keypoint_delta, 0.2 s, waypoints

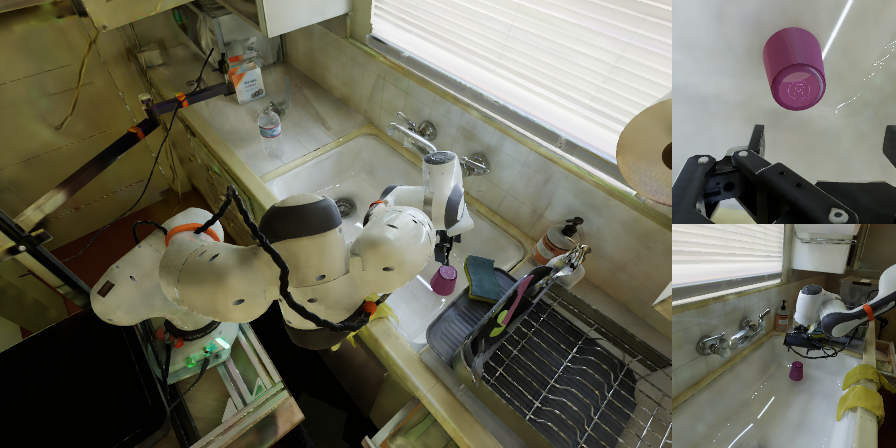R 334 841 547, 30 95 -13, 54 -5 84, 86. Camera 1006, 0 79 61, 100 0 0

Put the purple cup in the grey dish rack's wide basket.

R493523505490496495490506484
